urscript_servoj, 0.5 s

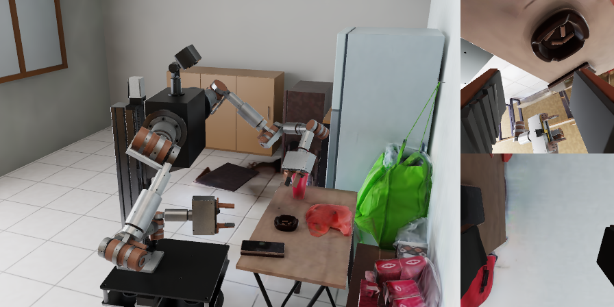R joints -121 49 33 -127 78 -71 -166, 374 -328 148, 99 17 0, 0 1 100, 72. L joints -141 -87 131 -65 111 -85 85, 576 14 149, -26 -57 -78, 72 -65 24, 40. Torso joints 427. Base. Head 0 54. Camera 654 -1789 941, -18 92 -34, 98 19 0
servoj([-2.1040, 0.8511, 0.5689, -2.2145, 1.3625, -1.2307, -2.8923]) # right
rq_move(1) # right
servoj([-2.4627, -1.5242, 2.2915, -1.1324, 1.9308, -1.4887, 1.4816]) # left
rq_move(114) # left
set_torso([0.427])
set_base([0.000, 0.000, 0.0000])
set_head([0.0007, 0.9505])

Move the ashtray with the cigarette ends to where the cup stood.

servoj([-2.5752, -1.7410, 2.6571, -1.0318, 2.3376, -1.4413, 1.8765]) # left
rq_move(113) # left
set_base([0.000, 0.000, -0.0003])
set_head([0.0001, 0.9480])
